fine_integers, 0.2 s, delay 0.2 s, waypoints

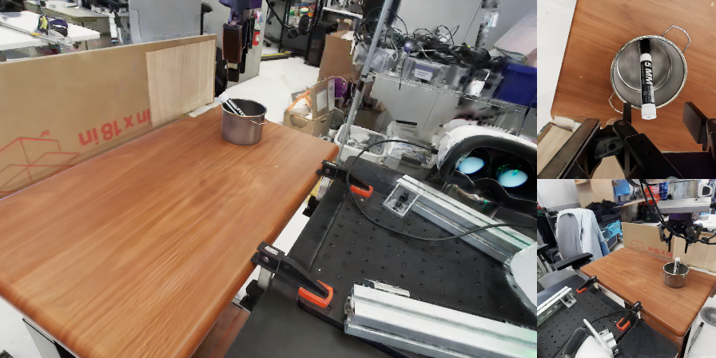R 583 -127 136, -2 -2 -100, -35 94 -1, 53. Camera 254 402 315, 32 -76 -56, -87 -47 15
58343,-12718,13633,5620,-30695,247,5333

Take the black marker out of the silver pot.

59913,-12655,12940,6265,-30749,-1,5289
